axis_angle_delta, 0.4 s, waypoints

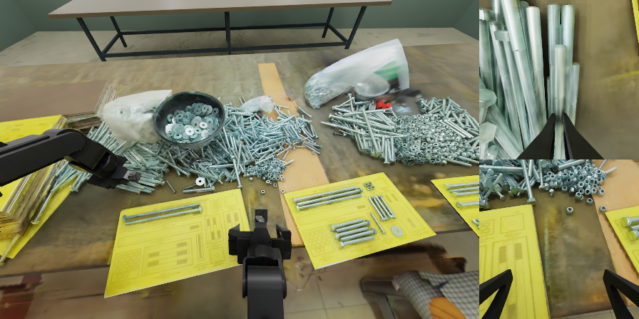R 435 -249 54, 76 -3 -64, -2 -100 2, 99. L 595 187 31, 12 0 -99, -96 25 -12, 8. Camera 287 -205 557, 60 1 -80, 0 -100 -1

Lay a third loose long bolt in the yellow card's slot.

left position: 0.3 0.1 0.5; rotation: -0.39 -0.91 0.17 0.6; gripper: 0.0
